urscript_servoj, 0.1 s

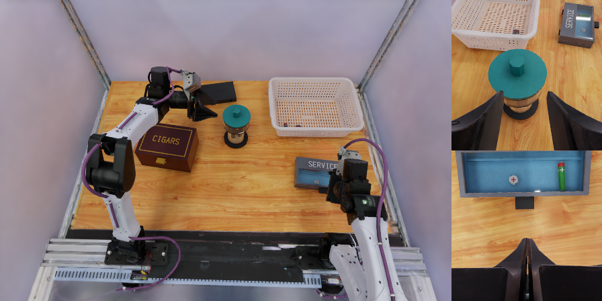R joints -2 37 34 -47 4 4, 187 -322 121, 63 -9 -77, -13 -99 0, 0. L joints -11 110 85 -4 71 27, 437 66 227, 11 -98 -16, -99 -11 1, 48. Camera -167 0 976, 50 3 -86, 2 -100 -2
servoj([-0.0326, 0.6535, 0.5950, -0.8225, 0.0645, 0.0702]) # right
rq_move(255) # right
servoj([-0.1833, 1.9279, 1.4918, -0.0631, 1.2344, 0.4742]) # left
rq_move(112) # left

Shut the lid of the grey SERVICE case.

servoj([-0.1660, 1.9084, 1.4860, -0.1193, 1.2764, 0.5198]) # left
